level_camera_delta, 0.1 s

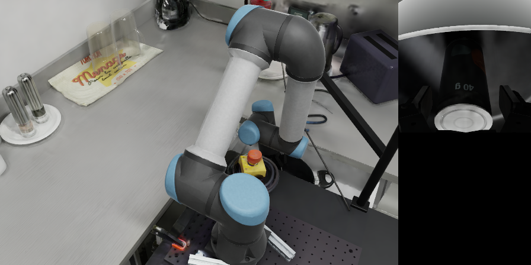R 286 1099 865, 21 91 -36, 86 0 51, 60. Camera 981, 0 71 71, 100 0 0

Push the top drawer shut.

R492452509486492487501
